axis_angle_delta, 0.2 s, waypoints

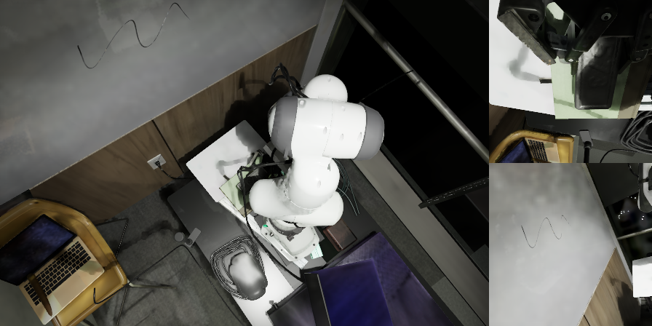R 175 12 99, 0 81 -58, -98 -13 -18, 49. Camera -71 216 1308, 25 -17 -95, -56 -83 0

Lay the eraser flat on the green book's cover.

position: 0.1 0.0 0.1; rotation: 0.58 0.81 0.09 0.3; gripper: 0.9
